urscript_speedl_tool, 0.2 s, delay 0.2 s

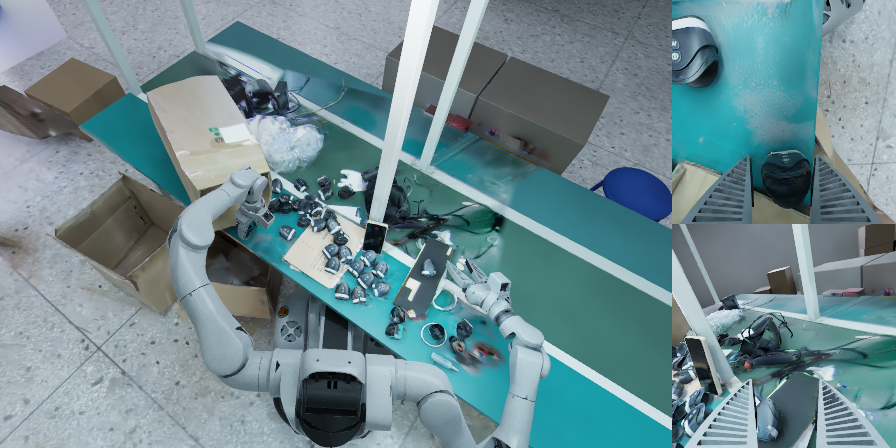R 434 1190 570, -30 38 88, 95 24 22, 67. L -316 1305 764, -20 98 3, -58 -9 -81, 66. Camera 1347, 1 85 52, 100 -2 0

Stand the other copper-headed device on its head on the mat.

speedl(in_tool([0.000, 0.000, 0.000, 0.00, 0.00, 0.00]), a=5) # right
rq_move(108) # right
speedl(in_tool([-0.001, 0.004, -0.058, 0.00, 0.00, 0.00]), a=5) # left
rq_move(111) # left
